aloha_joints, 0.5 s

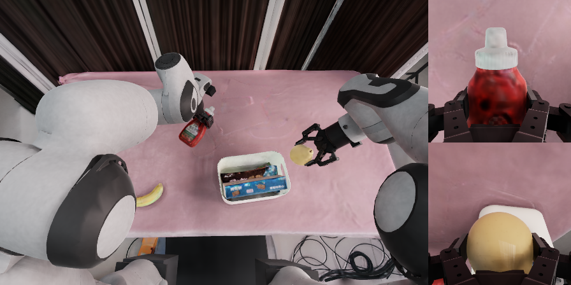R joints -5 14 -16 -129 35 110 -18, 428 -291 127, -22 60 -77, -94 -34 0, 64. L joints -15 20 -1 -123 -19 144 -9, 553 70 108, 0 -20 -98, -59 -79 16, 53. Camera 140 -3 874, 39 3 -92, 4 -100 -1
[-0.256, 0.343, -0.016, -2.148, -0.332, 2.521, -0.157, 0.62, -0.083, 0.246, -0.272, -2.257, 0.610, 1.916, -0.310, 0.76]

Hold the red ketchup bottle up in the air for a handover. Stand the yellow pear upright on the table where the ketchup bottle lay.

[-0.042, 0.146, -0.111, -2.244, -0.615, 2.366, 0.551, 0.16, -0.002, 0.182, -0.193, -2.243, 0.656, 1.920, -0.158, 0.29]
